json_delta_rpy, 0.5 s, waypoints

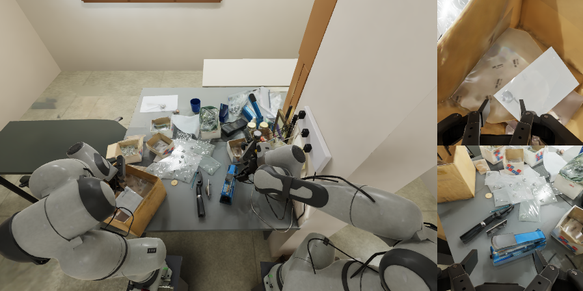R 415 -82 279, 29 53 -79, 87 -50 -1, 88. L 363 529 152, 6 -17 -98, -95 -32 0, 49. Camera -127 -9 1127, 63 3 -77, 6 -100 0

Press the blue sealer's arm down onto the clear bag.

{"right": {"rotation": {"roll": -0.1, "pitch": 0.0, "yaw": 0.0}}, "left": {"position": {"x": -0.7, "y": -1.1, "z": 75.1}, "rotation": {"roll": 0.2, "pitch": 0.1, "yaw": 0.0}, "grip": 0.73}}
